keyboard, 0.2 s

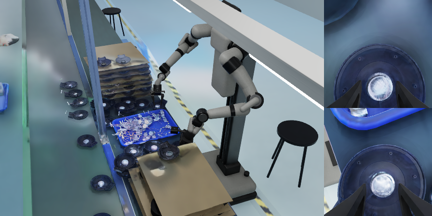R -30 1223 1837, 1 90 -44, -100 0 -2, 43. L 109 1225 1394, -43 90 5, 12 0 99, 43. Base. Camera 1245, 0 56 83, 100 0 0

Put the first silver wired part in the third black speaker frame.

R> z4 L> z3
